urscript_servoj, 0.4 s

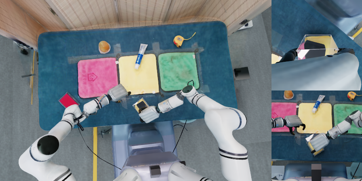R joints 84 -91 -19 -57 -136 69 3, 274 -16 65, 0 0 -100, -56 83 0, 81, tips -13 80 141, -19 146 151, -26 80 94, -40 82 78, -56 83 70. L joints -62 -76 7 -68 114 45 -35, 381 121 75, -41 -25 -88, 51 -86 0, 64, tips 15 86 134, 31 139 147, 28 78 83, 42 83 73, 66 78 80. Camera 330 49 884, 11 -1 -99, -10 -99 0
servoj([1.4621, -1.5885, -0.3381, -0.9988, -2.3747, 1.1987, 0.0508]) # right
rq_move(52) # right
set_thumb([-0.013, 0.080, 0.141]) # right
set_index([-0.019, 0.146, 0.151]) # right
set_middle([-0.026, 0.080, 0.094]) # right
set_ring([-0.040, 0.082, 0.078]) # right
set_little([-0.056, 0.083, 0.070]) # right
servoj([-1.0890, -1.3346, 0.1307, -1.1951, 1.9879, 0.7897, -0.6093]) # left
rq_move(94) # left
set_thumb([0.015, 0.086, 0.134]) # left
set_index([0.031, 0.139, 0.147]) # left
set_middle([0.028, 0.078, 0.083]) # left
set_ring([0.042, 0.083, 0.073]) # left
set_little([0.066, 0.078, 0.080]) # left

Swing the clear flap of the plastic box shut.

servoj([1.4621, -1.5923, -0.3380, -0.9873, -2.3772, 1.2047, 0.0522]) # right
rq_move(53) # right
set_thumb([-0.013, 0.079, 0.141]) # right
servoj([-1.0890, -1.3346, 0.1315, -1.1951, 1.9884, 0.7908, -0.6106]) # left
rq_move(75) # left
set_thumb([0.015, 0.087, 0.133]) # left
